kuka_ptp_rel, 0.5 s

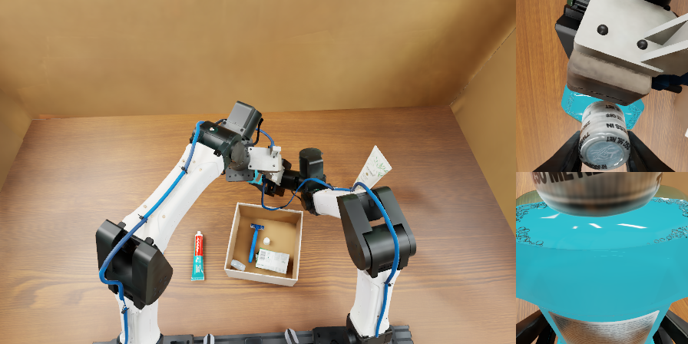R joints 13 119 58 32 -47 -45, 451 -26 93, 44 84 -33, 87 -31 38, 65. L joints -32 117 113 -63 0 62, 416 4 191, 33 -19 -92, -94 1 -34, 31. Camera 26 -2 854, 49 -3 -87, -5 -100 1

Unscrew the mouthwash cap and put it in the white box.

R: PTP_REL {A1 -0.06, A2 -0.01, A3 -0.07, A4 0.00, A5 0.00, A6 -0.06}
R: GRIP(25.0)
L: PTP_REL {A1 0.39, A2 0.09, A3 0.53, A4 -0.70, A5 0.29, A6 -58.80}
L: GRIP(12.3)
